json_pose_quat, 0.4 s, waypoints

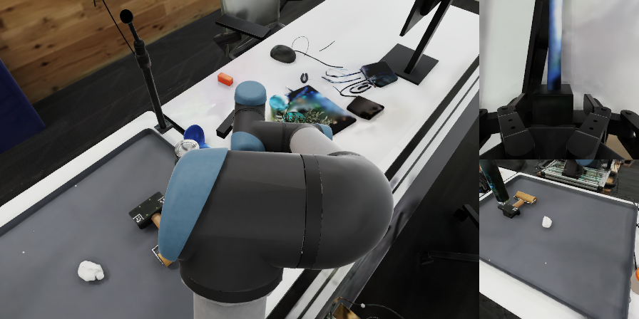R 506 -425 30, 0 0 -100, 19 -98 0, 68. Camera 153 2 812, 39 -44 -81, -74 -67 0
{"arm": {"position": [0.506, -0.425, 0.030], "rotation": [0.002, 0.995, 0.098, 0.001], "gripper": 0.068}}

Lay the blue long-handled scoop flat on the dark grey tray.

{"arm": {"position": [0.505, -0.424, 0.024], "rotation": [-0.001, 0.995, 0.100, 0.000], "gripper": 0.011}}
